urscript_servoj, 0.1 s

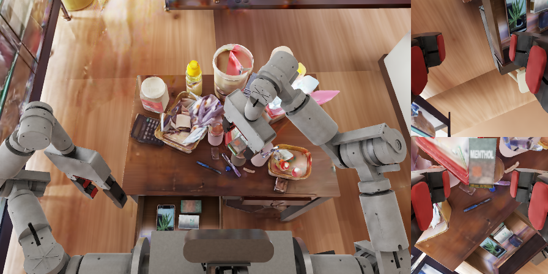R joints 18 102 28 -41 76 114 106, 448 -90 211, 15 0 -99, -80 -59 -12, 106. L joints -150 -52 127 -114 -101 127 -56, 249 393 136, -27 -14 -95, -34 -91 23, 106. Camera 14 46 1226, 40 -1 -92, 0 -100 1
servoj([0.3065, 1.7841, 0.4861, -0.7165, 1.3256, 1.9810, 1.8473]) # right
rq_move(1) # right
servoj([-2.6251, -0.9071, 2.2209, -1.9911, -1.7635, 2.2133, -0.9697]) # left
rq_move(0) # left

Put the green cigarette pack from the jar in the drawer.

servoj([0.2201, 1.8160, 0.4735, -0.5701, 1.2702, 1.9143, 1.7392]) # right
rq_move(1) # left
